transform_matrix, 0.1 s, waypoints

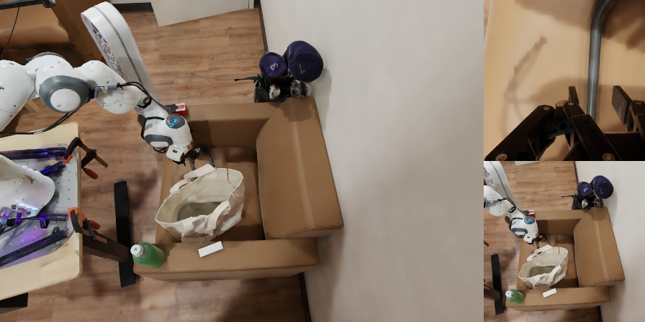R 564 93 -144, -2 -1 -100, 100 9 -2, 40. Camera 646 -557 1054, 13 44 -89, 96 -28 0
matrix: -0.095 0.995 -0.021 0.564 0.995 0.095 -0.006 0.093 -0.004 -0.022 -1.000 -0.144; gripper: 0.040

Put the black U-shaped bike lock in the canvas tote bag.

matrix: -0.097 0.995 -0.005 0.575 0.995 0.097 0.002 0.095 0.003 -0.005 -1.000 -0.170; gripper: 0.039
